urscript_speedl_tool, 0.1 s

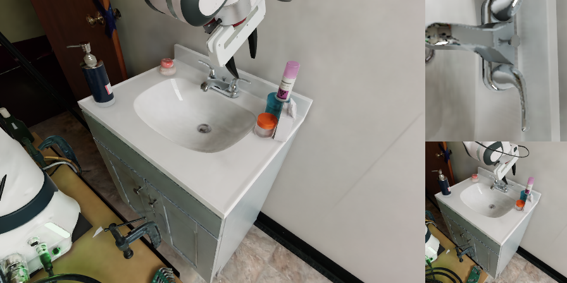R 113 298 623, 34 89 31, 58 -46 67, 79. Camera 453, 4 72 70, 100 -5 0

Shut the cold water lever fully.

halt
